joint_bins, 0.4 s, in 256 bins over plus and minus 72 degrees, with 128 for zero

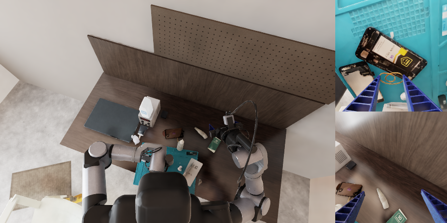R joints -17 -47 -28 -132 -59 90 -82, 441 -327 257, 79 19 -58, 25 -97 2, 103. L joints -79 31 -72 -113 71 88 -75, 252 -19 46, 4 -2 -100, 91 -41 4, 42. Camera 67 -30 1216, 42 -2 -91, -3 -100 1

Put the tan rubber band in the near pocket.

128 128 128 128 128 128 128 255 144 165 130 90 123 125 114 99
